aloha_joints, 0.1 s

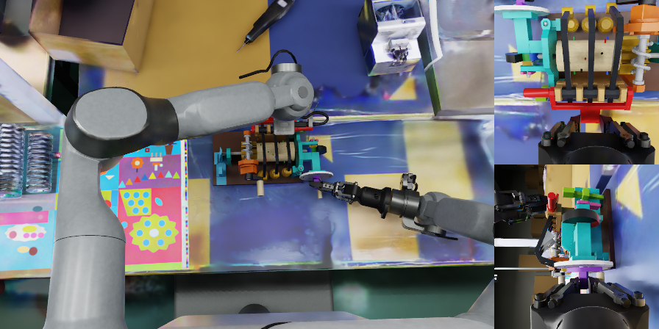R joints -11 40 -99 61 134 -12 -72, 371 -154 60, 29 95 -15, 1 -16 -99, 14. L joints 159 86 -93 -68 23 -14 57, 547 -57 115, 23 0 -97, -1 100 0, 30. Camera 136 23 1135, 26 -1 -96, -3 -100 0
[2.768, 1.507, -1.632, -1.195, 0.409, -0.241, 0.993, 0.33, -0.188, 0.694, -1.723, 1.072, 2.336, -0.205, -1.250, 0.15]

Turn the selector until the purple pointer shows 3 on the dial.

[2.768, 1.507, -1.632, -1.195, 0.409, -0.241, 0.993, 0.00, -0.078, 0.605, -1.752, 1.247, 2.307, -0.170, -1.039, 0.00]
